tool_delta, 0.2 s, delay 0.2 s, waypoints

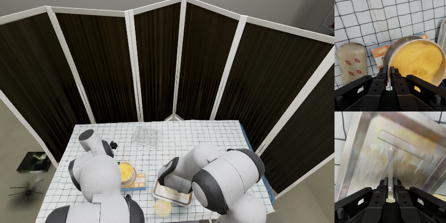R 90 1100 424, -16 99 -3, 15 0 -99, 8. L -274 953 459, 18 98 0, 97 -17 -19, 5. Camera 1133, 2 72 69, 100 -3 0

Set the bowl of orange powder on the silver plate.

R500500503500499500492 L499500503500500500495
